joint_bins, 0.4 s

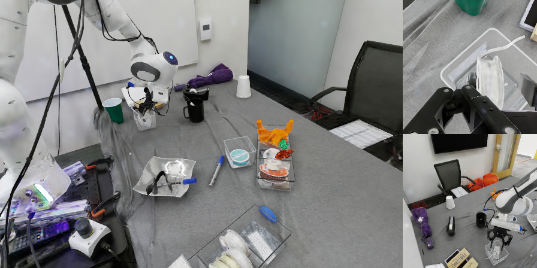R joints 20 29 5 -123 48 134 39, 421 324 88, -34 48 -81, 81 58 0, 53. Camera 252 -727 635, 33 75 -57, 89 -44 -7

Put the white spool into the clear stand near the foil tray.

128 92 124 126 113 100 152 255
